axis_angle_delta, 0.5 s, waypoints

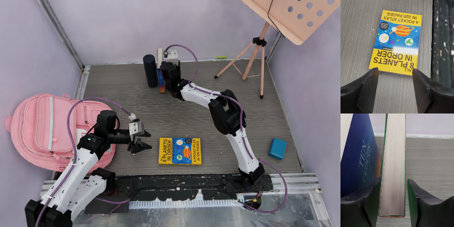R 548 12 155, 96 0 -28, 1 -100 2, 37. L 148 114 181, 11 -92 -38, -99 -12 0, 45. Camera -188 6 964, 51 2 -86, -2 -100 -4

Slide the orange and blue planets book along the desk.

right position: -1.1 0.1 0.8; rotation: 0.57 -0.81 -0.12 1.5; gripper: 3.8
left position: -0.1 0.0 -0.7; rotation: 0.35 0.75 0.55 11.2; gripper: 4.4
